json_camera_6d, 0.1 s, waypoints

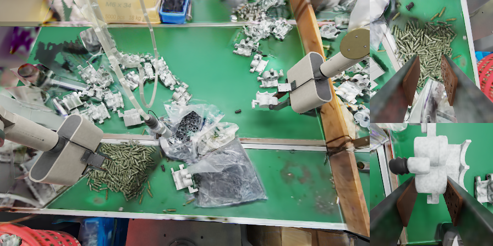R 322 -72 600, -19 32 93, 9 -94 34, 33. L -239 119 504, 17 44 88, -34 87 -37, 27. Camera 672, -4 -34 -94
{"right": {"position": [0.322, -0.072, 0.600], "rotation": [-0.978, -0.149, -0.147, 0.091, -0.935, 0.342], "gripper": 0.033}, "left": {"position": [-0.239, 0.119, 0.504], "rotation": [0.924, 0.240, -0.297, -0.342, 0.866, -0.366], "gripper": 0.027}}

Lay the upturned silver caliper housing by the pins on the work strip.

{"right": {"position": [0.336, -0.082, 0.621], "rotation": [-0.980, -0.160, -0.121, 0.112, -0.936, 0.334], "gripper": 0.000}, "left": {"position": [-0.257, 0.090, 0.520], "rotation": [0.942, 0.146, -0.302, -0.256, 0.895, -0.365], "gripper": 0.028}}
